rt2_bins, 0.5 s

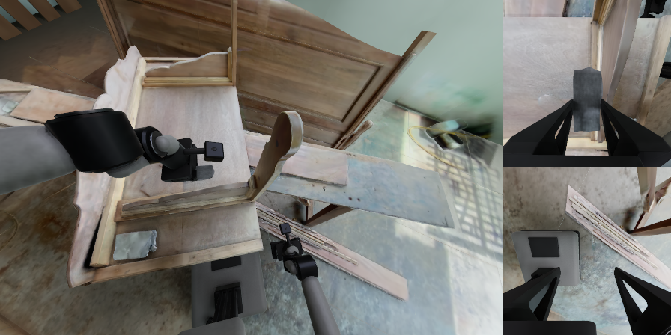R 180 -300 -176, 18 -1 -98, 0 -100 1, 89. L 452 13 187, -1 -16 -99, -100 1 1, 44. Base. Camera 282 -90 586, 37 -15 -91, -16 -98 10

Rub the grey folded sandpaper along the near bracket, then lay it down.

0 128 128 128 128 128 128 3 139 87 88 126 129 126 255 128 128 128
